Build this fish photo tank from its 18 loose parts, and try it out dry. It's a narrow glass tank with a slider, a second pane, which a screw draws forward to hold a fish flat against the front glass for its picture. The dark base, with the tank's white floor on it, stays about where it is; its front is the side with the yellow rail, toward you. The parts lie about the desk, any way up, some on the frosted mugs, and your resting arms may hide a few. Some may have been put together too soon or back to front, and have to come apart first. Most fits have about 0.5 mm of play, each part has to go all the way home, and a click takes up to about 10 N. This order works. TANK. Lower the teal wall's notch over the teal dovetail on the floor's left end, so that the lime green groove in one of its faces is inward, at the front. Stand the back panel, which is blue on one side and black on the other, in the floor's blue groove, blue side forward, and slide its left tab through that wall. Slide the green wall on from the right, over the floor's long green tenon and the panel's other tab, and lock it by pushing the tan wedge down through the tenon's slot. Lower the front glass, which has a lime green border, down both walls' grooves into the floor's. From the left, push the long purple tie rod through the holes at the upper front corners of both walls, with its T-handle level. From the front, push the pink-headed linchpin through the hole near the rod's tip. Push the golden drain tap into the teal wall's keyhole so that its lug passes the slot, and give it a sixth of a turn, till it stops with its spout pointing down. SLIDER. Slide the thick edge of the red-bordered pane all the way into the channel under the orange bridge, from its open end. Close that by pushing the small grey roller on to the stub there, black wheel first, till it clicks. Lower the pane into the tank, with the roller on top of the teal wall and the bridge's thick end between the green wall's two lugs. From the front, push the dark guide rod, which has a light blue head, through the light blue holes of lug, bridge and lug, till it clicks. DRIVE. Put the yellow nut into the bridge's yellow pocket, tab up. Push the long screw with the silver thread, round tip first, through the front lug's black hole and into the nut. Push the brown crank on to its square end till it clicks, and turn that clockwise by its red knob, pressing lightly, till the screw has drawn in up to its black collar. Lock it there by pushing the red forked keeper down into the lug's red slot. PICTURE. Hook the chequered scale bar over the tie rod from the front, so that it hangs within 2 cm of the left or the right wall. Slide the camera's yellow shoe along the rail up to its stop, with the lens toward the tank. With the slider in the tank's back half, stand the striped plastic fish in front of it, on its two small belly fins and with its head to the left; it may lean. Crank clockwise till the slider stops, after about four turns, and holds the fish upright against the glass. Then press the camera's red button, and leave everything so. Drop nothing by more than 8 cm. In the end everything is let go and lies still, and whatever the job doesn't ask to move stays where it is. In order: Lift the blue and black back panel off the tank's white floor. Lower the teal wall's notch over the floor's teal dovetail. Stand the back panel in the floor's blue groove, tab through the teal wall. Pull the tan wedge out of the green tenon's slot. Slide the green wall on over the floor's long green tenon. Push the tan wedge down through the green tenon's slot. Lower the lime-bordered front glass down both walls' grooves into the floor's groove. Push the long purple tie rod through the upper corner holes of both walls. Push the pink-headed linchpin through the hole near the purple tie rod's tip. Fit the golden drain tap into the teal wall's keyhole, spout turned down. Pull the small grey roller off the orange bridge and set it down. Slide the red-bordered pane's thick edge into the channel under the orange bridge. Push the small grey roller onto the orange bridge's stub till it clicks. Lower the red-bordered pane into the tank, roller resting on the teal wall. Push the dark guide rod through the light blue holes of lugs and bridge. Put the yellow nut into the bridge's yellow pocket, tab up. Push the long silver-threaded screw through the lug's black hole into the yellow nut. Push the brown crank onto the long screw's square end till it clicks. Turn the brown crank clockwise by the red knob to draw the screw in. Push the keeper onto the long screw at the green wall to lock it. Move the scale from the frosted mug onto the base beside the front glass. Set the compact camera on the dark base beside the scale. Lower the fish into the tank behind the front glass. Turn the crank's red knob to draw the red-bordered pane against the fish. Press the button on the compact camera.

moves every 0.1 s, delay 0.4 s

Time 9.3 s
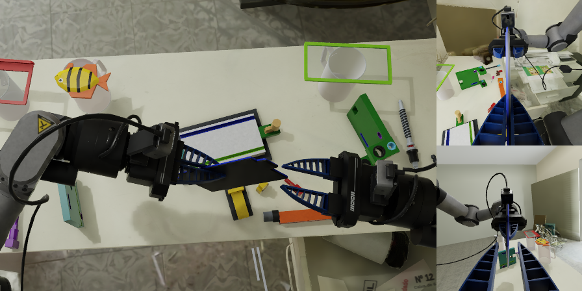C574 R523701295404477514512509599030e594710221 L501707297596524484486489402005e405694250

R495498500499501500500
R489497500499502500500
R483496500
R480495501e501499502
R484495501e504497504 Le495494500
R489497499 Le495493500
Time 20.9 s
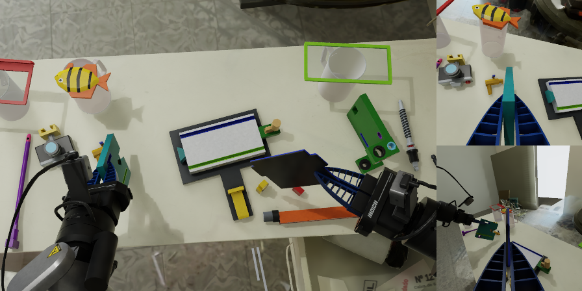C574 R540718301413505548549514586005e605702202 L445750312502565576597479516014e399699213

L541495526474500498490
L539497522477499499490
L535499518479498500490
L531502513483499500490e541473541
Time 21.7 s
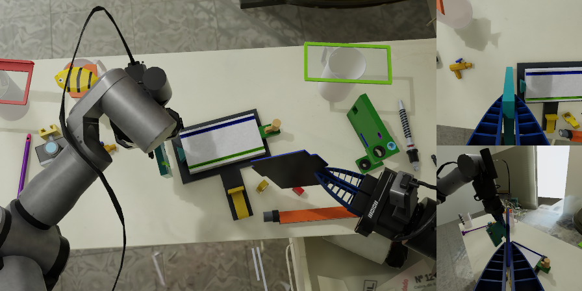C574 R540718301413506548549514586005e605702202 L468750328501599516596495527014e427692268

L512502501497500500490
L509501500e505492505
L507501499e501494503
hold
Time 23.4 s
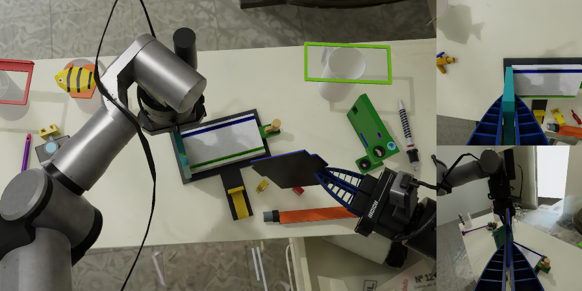C574 R540718301413506548549514586005e605702202 L477753330500600501596500528014e440683278

L497504500
L497503500
L497503500
L497504500
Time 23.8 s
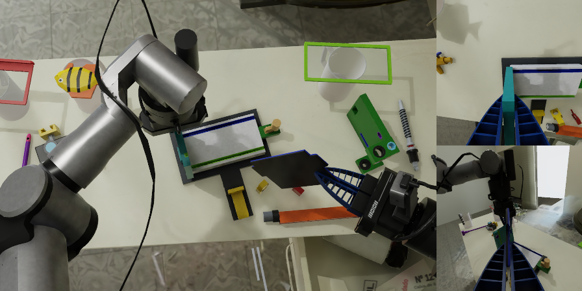C574 R540718301413506548549514586005e605702202 L478753330501600501596499528014e439681278

L497504500
L497503500
L497503500
L497504500
L497504500
L497503500
L497503500
L497504500
L497504500
L497501500
L496499500
L495498500499501500490
L496496500
L498498501
L499501501
L499503500e497495501
L500504500e497495502
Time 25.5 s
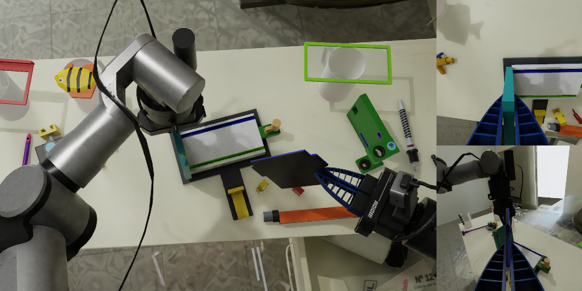C574 R540718301413506548549514586005e605702202 L477753330500600501596499527014e439681278

L497504501
L498504500
L498504499
L498504499
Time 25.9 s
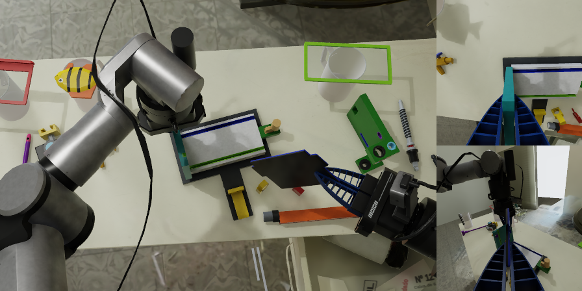C574 R540718301413506548549514586005e605702202 L477753330501600500596499527014e439680279

L498504499
L498504499
L498504499
L498504499
L498504499
L498504499
L498504499
L498504499
L498504499
L498504499
L498504499
L497502499
L497500499
L496498499
L496496499
L498499499
L499502499
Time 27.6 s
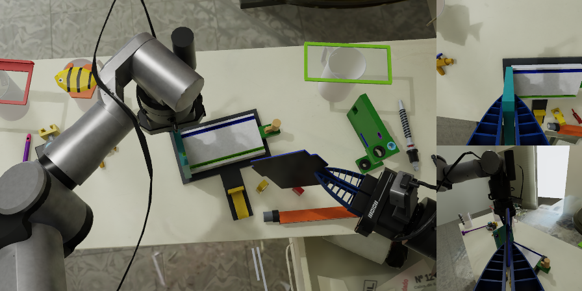C574 R540718301413506548549514586005e605702202 L477753331501600501596499527014e438679279

L499503500
L499504500
L499504500e498496501
L500504499e498496501
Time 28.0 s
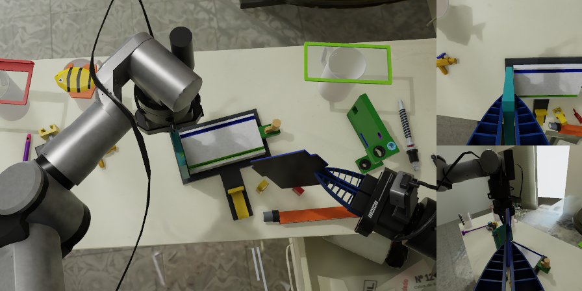C574 R540718301413506548549514586005e605702202 L476753330500600500596499527014e438679279

L497502500
L498501500
L498501499
hold
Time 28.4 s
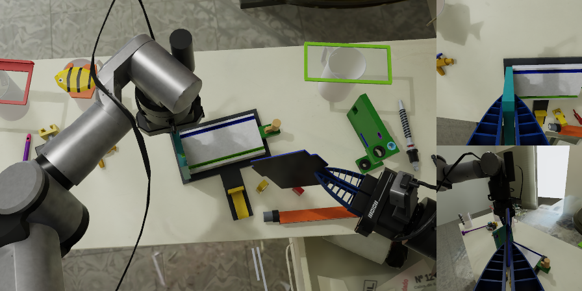C574 R540718301413506548549514586005e605702202 L476754330501600501596499527014e438678279

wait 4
L499502500
L500504500
L501505500
L502505500
L502505500
L502505500
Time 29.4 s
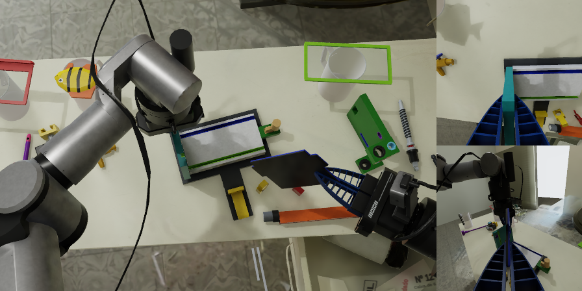C574 R540718301413506548549514586005e605702202 L476754330501600501596499527014e437678279

L503505500
L503504500
L502504500
L502505500
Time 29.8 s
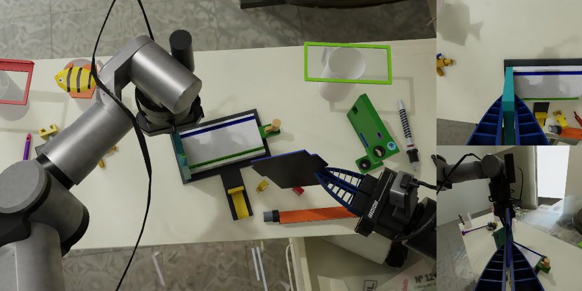C574 R540718301413506548549514586005e605702202 L476756331501600500596499528014e438678279

L502504500
L502504500
L502505500
L502505500
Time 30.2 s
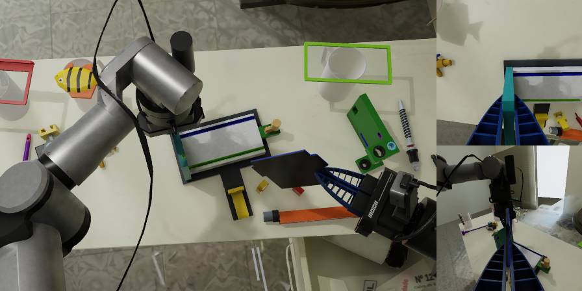C574 R540718301413506548549514586005e605702202 L476757331501600500596499528014e438679279

L502503500
L502502500
L502502500
L502502500
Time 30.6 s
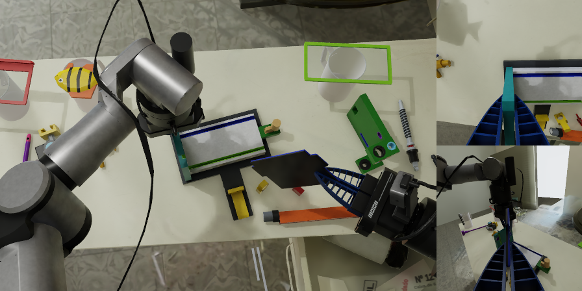C574 R540718301413506548549514586005e605702202 L476758331501600500596499528014e439679279

L502502500
L502501500
L502501500
L502501500
L502501500
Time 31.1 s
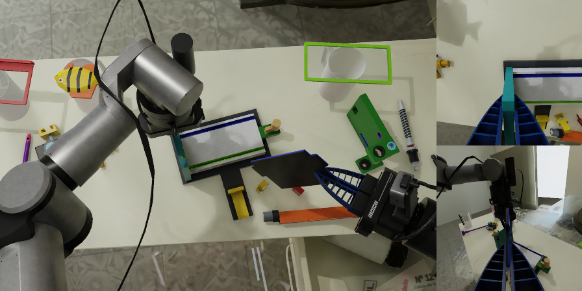C574 R540718301413506548549514586005e605702202 L476758331501600500596499527014e439679279

L502501500
L502501500
L502501500
L502501500
L502502500
L502502500501501501490
L502502500
L502502500
L502501500
L502501500
L502502500
L502502500
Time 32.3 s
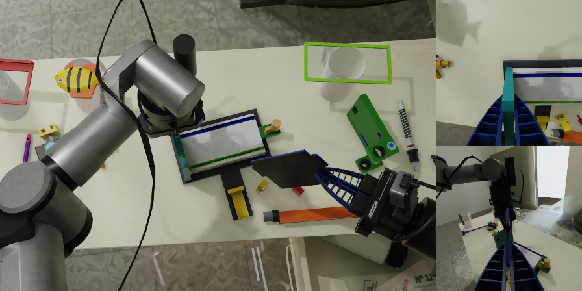C574 R540718301413506548549514586005e605702202 L476758330500600501596500527014e439679279

L502501500
L502501500
L502502500
L502502500
L502501500
L502501500
L502502500
L502502500500500500524
L502501500500500500524
L503501499500501499518
L506500499
L504500500
L503499500
L503499500
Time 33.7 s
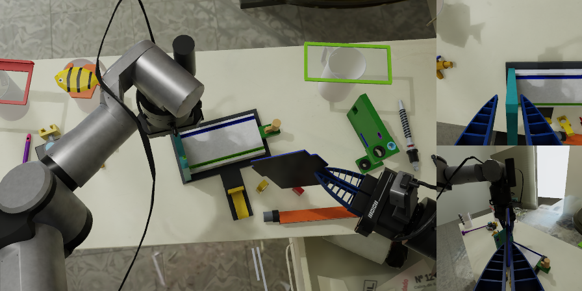C574 R540718301413506548549514586005e605702202 L475759331499600501596501527035e439680279

L502489500
L501479500
L498473502
L494473503
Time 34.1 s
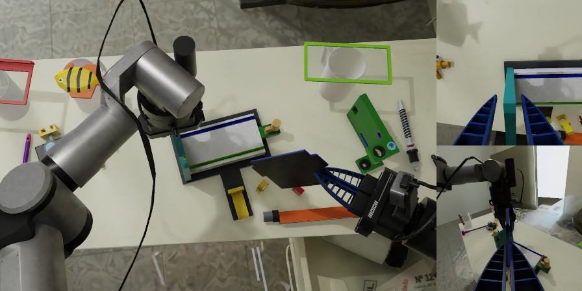C574 R540718301413506548549514586005e605702202 L476759330500600501596500527036e439679279

R496502500503501497496 L495484503
R491505499506501494495 L495494503
R483507497511502490495 L495499501
R478509497515503487496 L495499501
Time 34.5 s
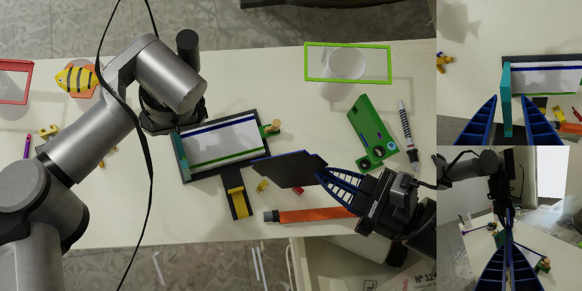C574 R540718301413506548549514586005e605702202 L478751330500600500597500526036e438677279

R472510495519503484496 L496496498499499496492
R469512494522504482495 L500493495499499491492e480496496
R468511492524504483496 L505491490500500485500e469500490
R469512491525503484496 L507490485500500481500
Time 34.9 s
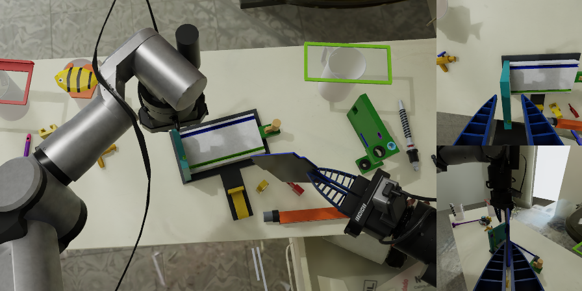C574 R536721301415511552552496585005e603703199 L478749330501600501597499526036e437676280

R473512492522503487496 L512489480499500475500
R477511492519502490495 L516487477500500471500
R483510493517502493495 L516487474500499470500
R487510495515502496495 L516488473500499469500
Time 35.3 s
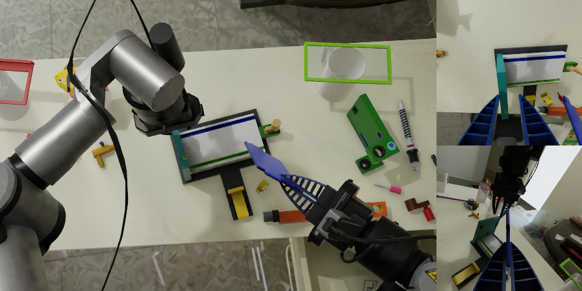C574 R524727300423515562549453573005e595706192 L480745327518598499595483526029e428676277

R490511495513501497495 L516488473500498471500
R491510496512501497495 L515488474500497472500
R494509497511501497495e487503499 L513490477500498476500e496531463
R494508497510501498495e492502502 L511492479500498479500e502530467
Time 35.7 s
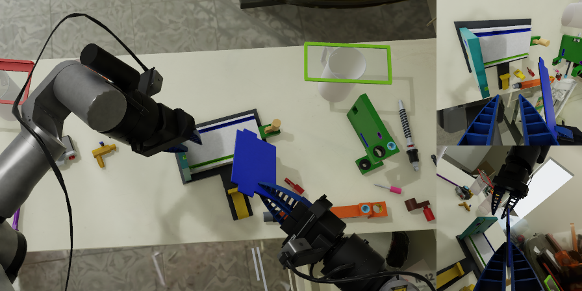C574 R516731298427508567541426553005e581710185 L488739316557582497580445525029e413684265

R493509496508500499495 L514492481500499482500
R493506497507500500495 L511497484500498486500
R497503500506501500496e501502505 L509498489500499490500
R498502500504500500496e509501505 L506500492499499493500
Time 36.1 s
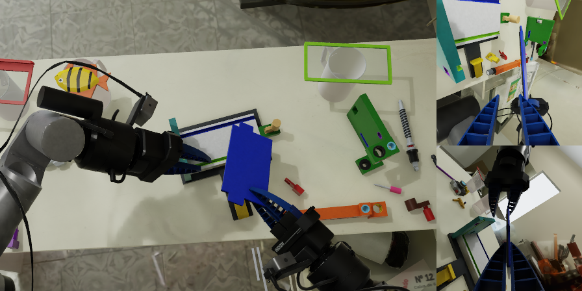C574 R513734296428499569537415538005e572712183 L493734306584555498553420527029e407695250

R496503498 L504499497500499496500
R497500499 L503500499
L502499500
L502499500
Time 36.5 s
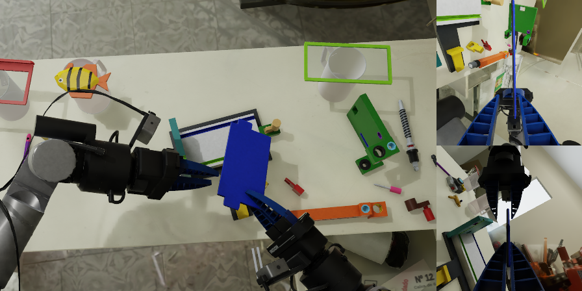C574 R511736296429493570536411529005e569713184 L497733300592539500538412528029e408702242

L503499500
L502499500
hold
hold
hold
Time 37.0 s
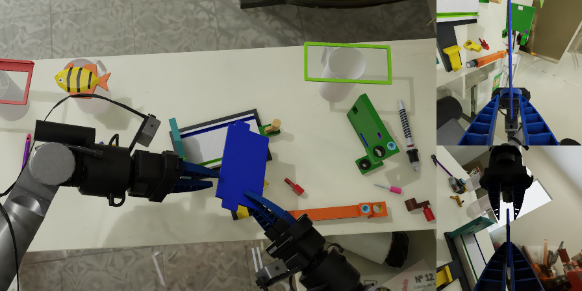C574 R510737295428493569536411529005e570713185 L497733300593537500536411529029e408703240

L506502502
L513505503500501501500
L517508502
Re513498503 L519508501
Re515498503 L515507500
R499502499 L510505499
